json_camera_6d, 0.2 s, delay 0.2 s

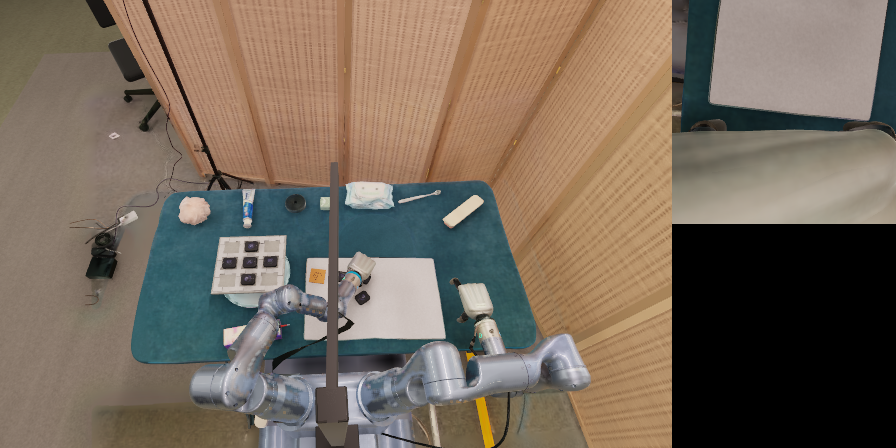R 383 245 1194, -38 29 88, -13 -96 26, 103, tips -24 69 138, -34 157 144, -32 80 87, -47 77 77, -62 78 66. L 101 194 1374, 12 56 82, 53 -73 43, 40, tips 0 89 122, 17 126 143, 24 77 98, 36 78 78, 52 78 69. Camera 1287, -1 -53 -85
{"right": {"position": [0.383, 0.245, 1.194], "rotation": [-0.918, 0.014, -0.397, -0.127, -0.957, 0.262], "gripper": 0.103, "thumb": [-0.024, 0.069, 0.138], "index": [-0.034, 0.157, 0.144], "middle": [-0.032, 0.080, 0.087], "ring": [-0.047, 0.077, 0.077], "little": [-0.062, 0.078, 0.066]}, "left": {"position": [0.101, 0.194, 1.374], "rotation": [-0.838, -0.382, 0.389, 0.532, -0.732, 0.426], "gripper": 0.040, "thumb": [0.000, 0.089, 0.122], "index": [0.017, 0.126, 0.143], "middle": [0.024, 0.077, 0.098], "ring": [0.036, 0.078, 0.078], "little": [0.052, 0.078, 0.069]}}

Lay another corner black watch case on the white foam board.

{"right": {"position": [0.383, 0.245, 1.194], "rotation": [-0.918, 0.014, -0.397, -0.127, -0.957, 0.262], "gripper": 0.103, "thumb": [-0.024, 0.069, 0.138], "index": [-0.034, 0.157, 0.144], "middle": [-0.032, 0.080, 0.087], "ring": [-0.047, 0.077, 0.077], "little": [-0.062, 0.078, 0.066]}, "left": {"position": [0.100, 0.196, 1.379], "rotation": [-0.840, -0.381, 0.386, 0.529, -0.734, 0.426], "gripper": 0.022, "thumb": [0.000, 0.089, 0.122], "index": [0.017, 0.126, 0.143], "middle": [0.024, 0.077, 0.098], "ring": [0.036, 0.078, 0.078], "little": [0.052, 0.078, 0.069]}}
